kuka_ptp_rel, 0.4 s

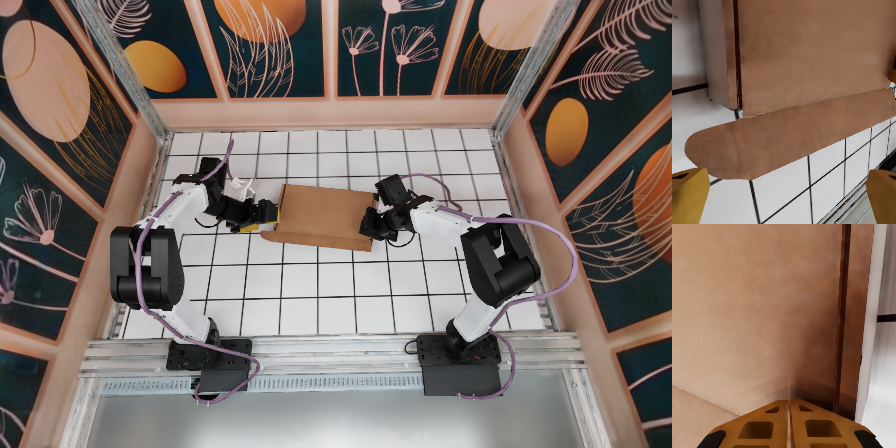R joints 29 97 55 -22 -18 42, 311 -89 63, 22 46 -86, -13 -86 -50, 0. L joints -3 95 65 -50 40 -4, 311 177 121, 8 -65 -76, -10 -76 64, 79. Camera -167 2 965, 49 -1 -87, -2 -100 0

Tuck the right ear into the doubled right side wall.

L: PTP_REL {A1 -0.81, A2 0.59, A3 -4.45, A4 5.72, A5 -0.16, A6 -0.86}
L: GRIP(80.2)
